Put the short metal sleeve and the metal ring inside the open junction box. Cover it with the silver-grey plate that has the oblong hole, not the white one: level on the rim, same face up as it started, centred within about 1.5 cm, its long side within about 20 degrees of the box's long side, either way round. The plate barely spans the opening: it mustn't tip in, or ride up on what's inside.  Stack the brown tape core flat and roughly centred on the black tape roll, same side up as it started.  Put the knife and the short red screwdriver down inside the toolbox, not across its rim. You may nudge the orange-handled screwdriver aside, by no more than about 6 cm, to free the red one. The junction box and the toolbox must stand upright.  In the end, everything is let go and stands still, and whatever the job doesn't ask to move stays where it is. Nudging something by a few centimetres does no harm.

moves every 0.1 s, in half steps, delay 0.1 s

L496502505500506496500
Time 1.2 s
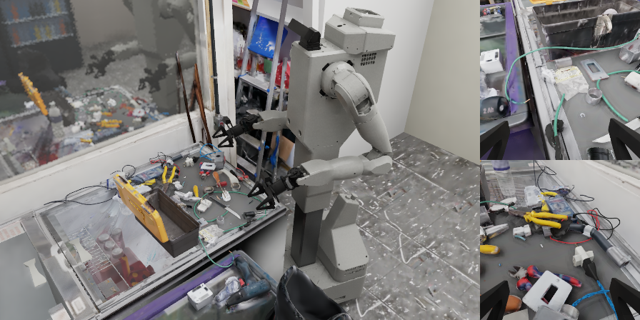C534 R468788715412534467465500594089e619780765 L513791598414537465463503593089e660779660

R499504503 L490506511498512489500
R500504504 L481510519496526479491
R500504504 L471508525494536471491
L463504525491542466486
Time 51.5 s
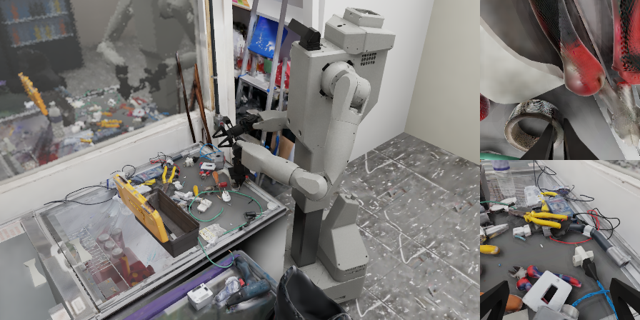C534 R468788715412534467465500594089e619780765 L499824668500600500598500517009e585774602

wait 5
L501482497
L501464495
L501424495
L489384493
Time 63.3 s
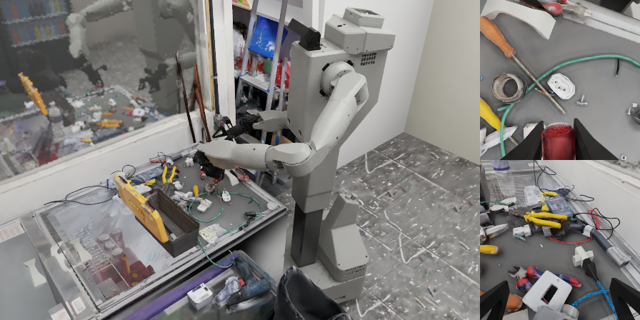C534 R468788715412534467465500594089e619780765 L476789639523589539587499451027e557720567

L470488413495442503500
L467486415496442505500
L461480413494440506500
L456476412494440506500
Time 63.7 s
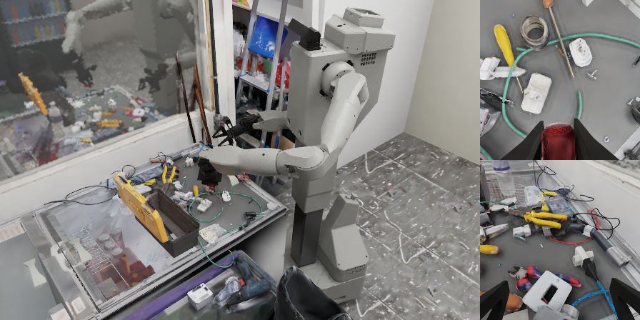C534 R468788715412534467465500594089e619780765 L469788623503591541600500491027e566719561

L451478412496442505500
L443482406496442505500e518512496
L436488399496442505500e508518502
L424498399498448504500
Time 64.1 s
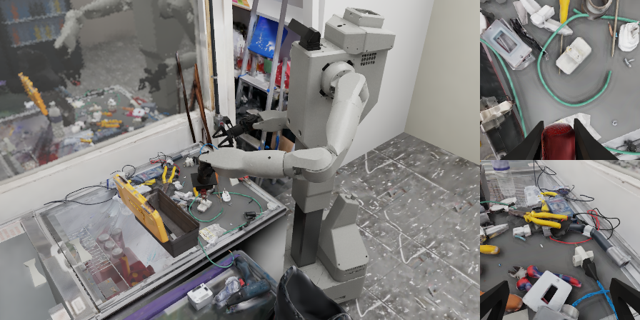C534 R468788715412534467465500594089e619780765 L457782605483592535595506532027e570719559

L416502401500456500500
L408502413500468500500
L402496435503480501500
L413496452502486503500
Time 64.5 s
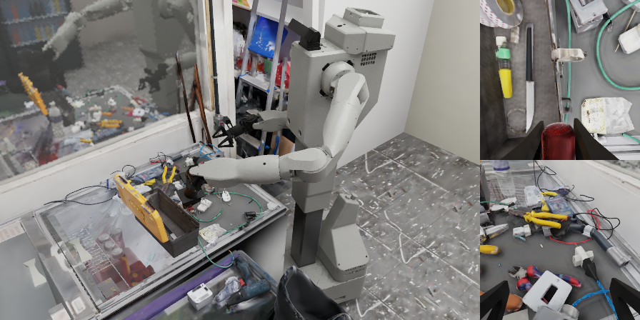C534 R468788715412534467465500594089e619780765 L443786583475593527581506558027e565721563

L424494464502488503500e438508547
L455510480502494503500e462514535
L478524490
L498532504
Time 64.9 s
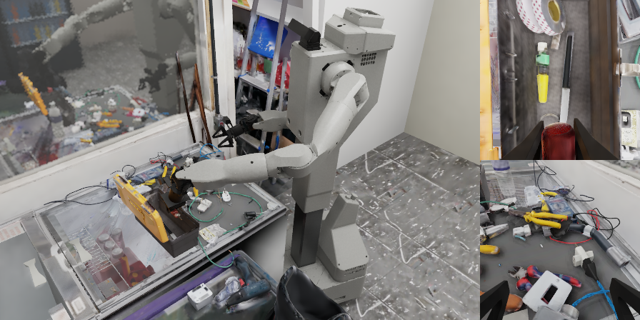C534 R468788715412534467465500594089e619780765 L429785577469592526578508563027e554722571

L504528502
L500512500
L497504499
L496498498
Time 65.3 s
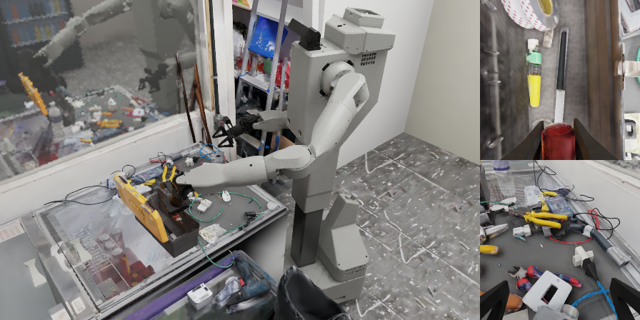C534 R468788715412534467465500594089e619780765 L430791578471592527578506562027e553724572

L496494498
L495492499
L497494499
L497494499
L497494499
L496496500
L497496499
L499496498
hold
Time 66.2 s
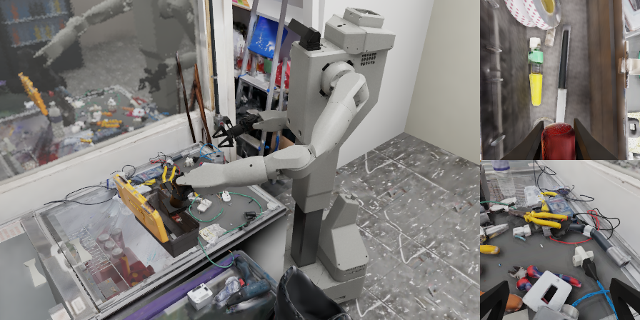C534 R468788715412534467465500594089e619780765 L430791577471592527578507562027e553724572

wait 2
L498530501
L496560500
L499564498
L506576510
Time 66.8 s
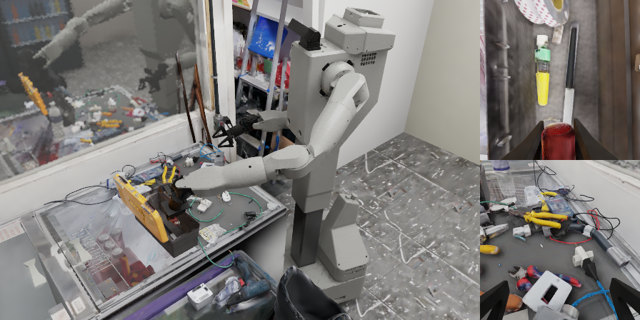C534 R468788715412534467465500594089e619780765 L428795575469591526577508563027e552725574

L507576508
L502568508
L503544505
L502536503
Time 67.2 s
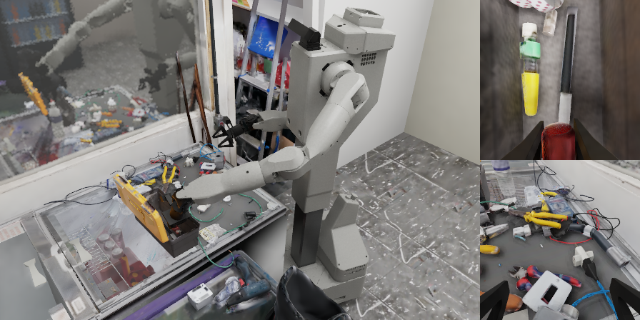C534 R468788715412534467465500594089e619780765 L429807576470592527577507563027e549730579

L502534503
L503532501
L503530505
L505530504
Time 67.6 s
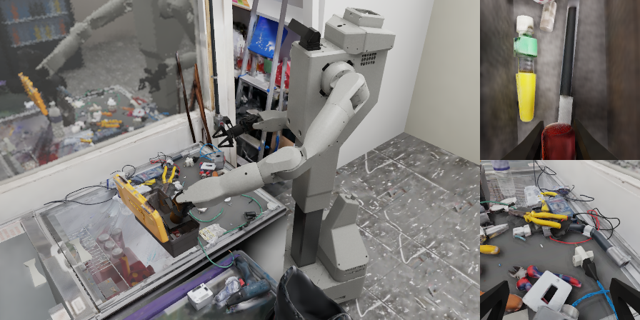C534 R468788715412534467465500594089e619780765 L428811576470591527577507563027e548732582

L505528504
L505524504
L504522502
L504522502
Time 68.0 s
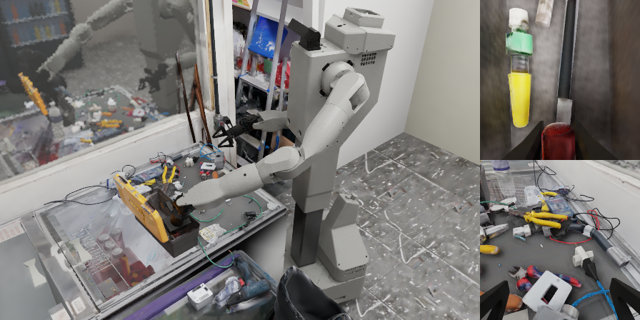C534 R468788715412534467465500594089e619780765 L428815576470591527577507563026e547733584

L505518501499500498514
L505514504499500498514
L505510501499500498511
L504508502
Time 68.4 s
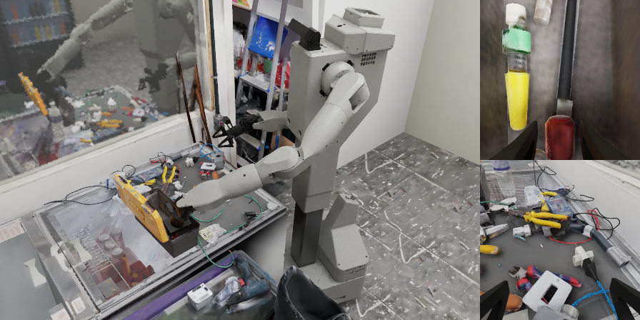C534 R468788715412534467465500594089e619780765 L428816576470591527577507563038e546733585

L504508502
L504508502
L505508501
L504506500
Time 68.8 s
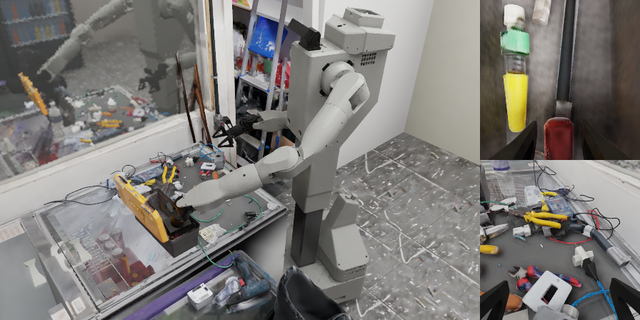C534 R468788715412534467465500594089e619780765 L428817577470592527577507563039e546734585

L503504498
L500500500
hold
L499482498
L500466500
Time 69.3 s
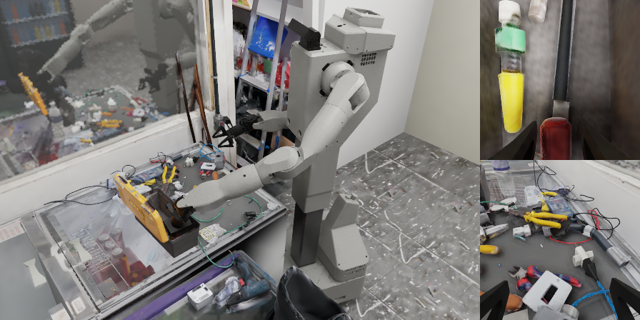C534 R468788715412534467465500594089e619780765 L429818577470592526577507563039e546734585

L497426502
L499394494
L496362486
L492346484
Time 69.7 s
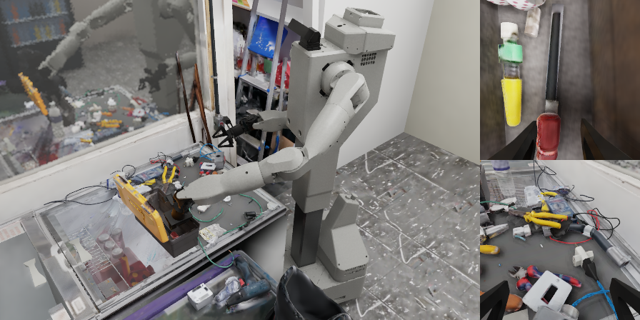C534 R468788715412534467465500594089e619780765 L430807580473593527578505562039e550730579

L523374495
L554406504
L577456507e584500442
L583492501e581512456
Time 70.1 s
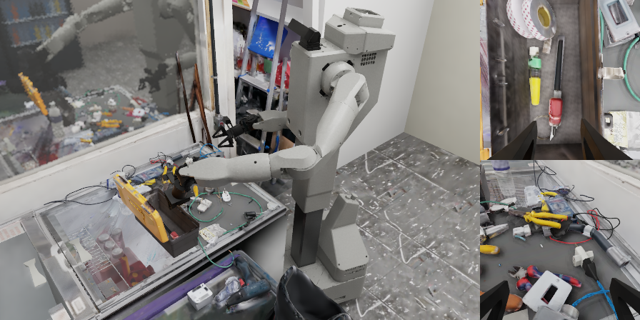C534 R468788715412534467465500594089e619780765 L434781581469591527578508562039e559722567

L569514502
L551510507
L530498503
L519496505
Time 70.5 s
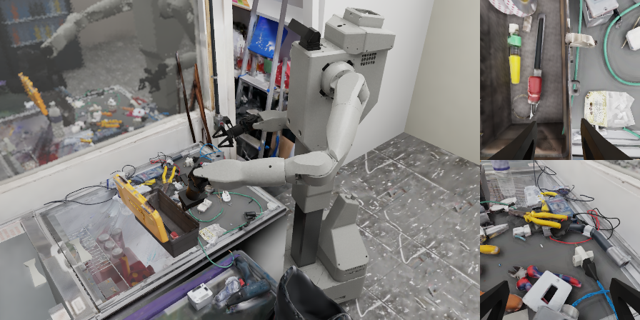C534 R468788715412534467465500594089e619780765 L447783579471592525577507563039e571723560

L511494507
L507494503
L504496502
L502498503
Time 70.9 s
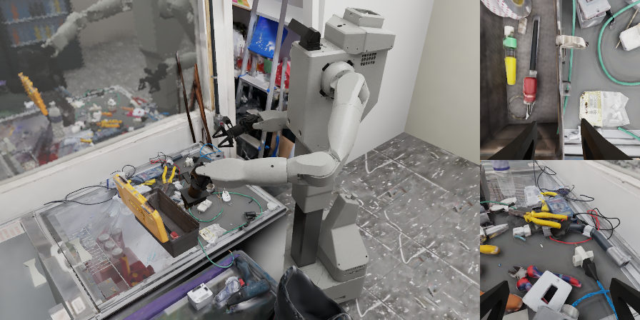C534 R468788715412534467465500594089e619780765 L448782581471592526578507562039e572723560

hold
hold
L498496501
L498496501
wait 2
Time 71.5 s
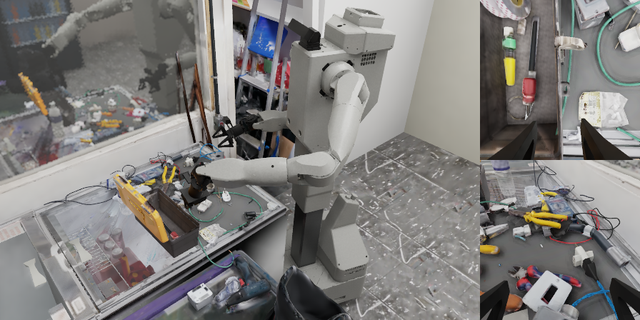C534 R468788715412534467465500594089e619780765 L449782582471592526578507562039e573723559

hold
hold
hold
hold
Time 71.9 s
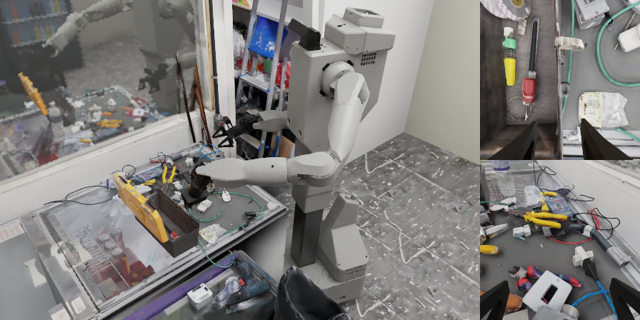C534 R468788715412534467465500594089e619780765 L449782582471592526578507562039e573723559

hold
hold
hold
hold
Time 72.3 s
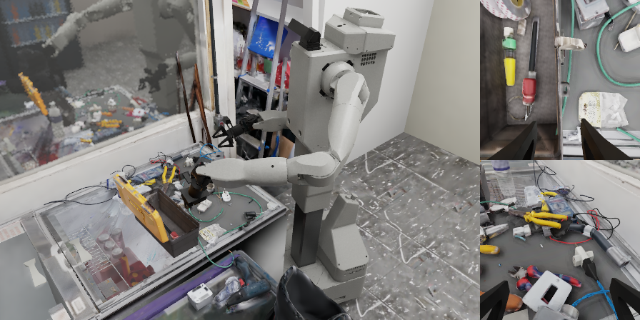C534 R468788715412534467465500594089e619780765 L449782582471592526578507562039e573723559

hold
hold
hold
